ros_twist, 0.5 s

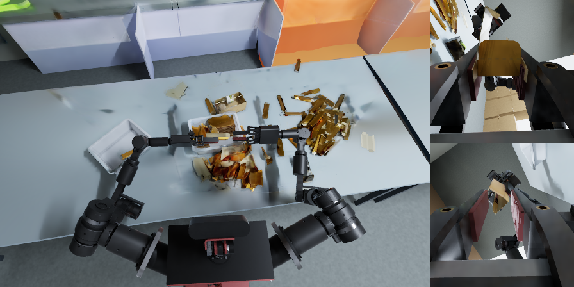R 482 -119 277, -1 100 2, -46 2 -89, 26. L 457 -15 285, -1 -100 -2, -26 -1 96, 26. Camera -120 15 1313, 48 -2 -88, -5 -100 0

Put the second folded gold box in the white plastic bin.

right_twist: {linear: {x: 0.019, y: 0.000, z: -0.003}, angular: {x: 0.00, y: -0.69, z: -0.01}}
right_gripper: {position: 0.039}
left_twist: {linear: {x: 0.000, y: 0.000, z: 0.000}, angular: {x: 0.00, y: 0.00, z: 0.00}}
left_gripper: {position: 0.022}
